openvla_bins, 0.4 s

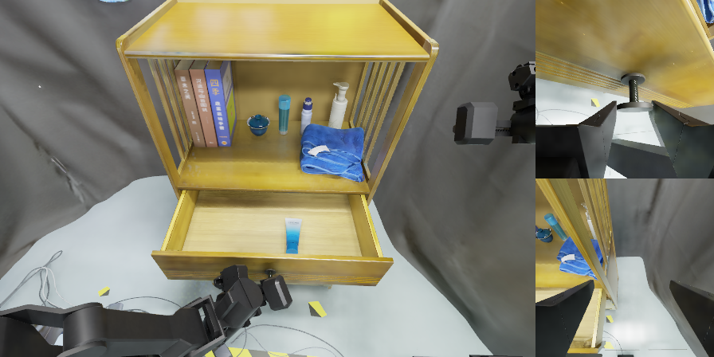R 386 -87 456, 2 -11 99, 100 2 -2, 86. L 1 263 623, 51 -5 86, 77 -42 -48, 35. Camera 719, 0 -69 -72

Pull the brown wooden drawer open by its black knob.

128 128 128 128 128 128 255 129 129 127 128 129 128 0
